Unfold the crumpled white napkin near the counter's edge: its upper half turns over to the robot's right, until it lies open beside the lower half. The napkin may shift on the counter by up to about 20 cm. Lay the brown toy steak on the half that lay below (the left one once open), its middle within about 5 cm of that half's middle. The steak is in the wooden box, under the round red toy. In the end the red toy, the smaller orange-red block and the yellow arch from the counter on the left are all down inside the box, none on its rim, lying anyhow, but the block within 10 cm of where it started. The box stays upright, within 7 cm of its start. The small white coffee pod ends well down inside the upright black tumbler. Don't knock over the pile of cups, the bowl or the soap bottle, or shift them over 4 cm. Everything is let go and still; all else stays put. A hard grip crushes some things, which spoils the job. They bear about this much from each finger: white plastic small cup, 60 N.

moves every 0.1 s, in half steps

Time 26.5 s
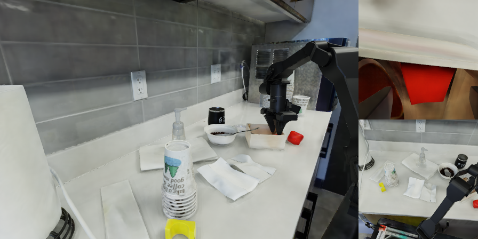C518 R597576433500599485498485401050

R500538500
R500520500500500500478
R500508500500500500478
R500500500500500500492
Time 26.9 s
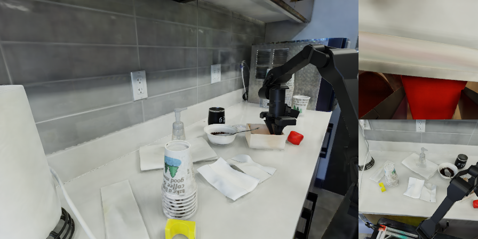C518 R597580433500599486498486401030

hold
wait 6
R497492499500506500500
R494484496500512500500
R491490493500530500500
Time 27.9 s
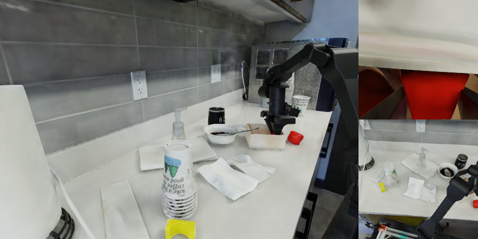C518 R596578433500599486492486401031

R486498492501544502500
R491508493500534500500
R497512499500516500500
R500512500500504500511
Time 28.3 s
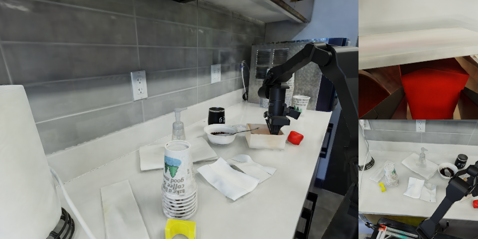C518 R594579432497599486473485405033

R501504502500500500511
R501500502500500500506
hold
R502478499
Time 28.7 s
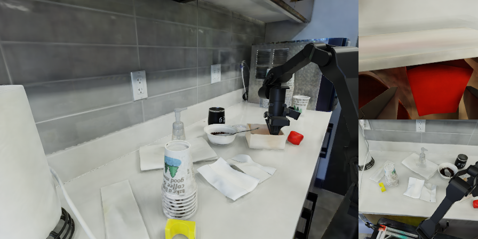C518 R594579432497599486473486405042

R500456500
R499444503502484499500
R497444508504470499500
R492460514507436497500
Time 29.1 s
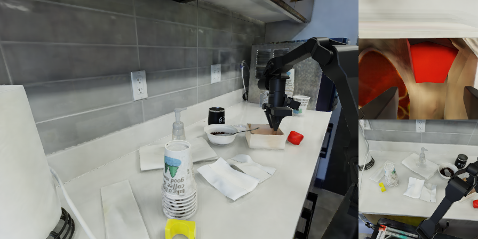C518 R594569433499599487487487402042

R491474521512408493500
R491482523514390492500
R491480527515388494500
R490480523515388494500
